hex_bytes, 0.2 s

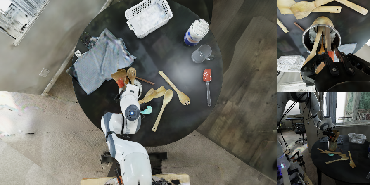R -81 1196 90, -16 92 35, -89 2 -46, 32. Camera 1390, 0 100 7, 100 0 0

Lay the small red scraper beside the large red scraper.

8087FF8738008008009FF
